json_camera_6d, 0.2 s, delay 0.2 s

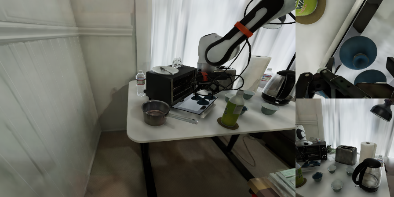R 339 -1 733, 13 90 42, -96 1 29, 83. Camera 433, 1 -88 -48
{"arm": {"position": [0.339, -0.001, 0.733], "rotation": [-0.255, 0.440, -0.861, -0.958, 0.009, 0.288], "gripper": 0.083}}

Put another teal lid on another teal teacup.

{"arm": {"position": [0.340, 0.000, 0.731], "rotation": [-0.253, 0.437, -0.863, -0.958, 0.012, 0.287], "gripper": 0.084}}
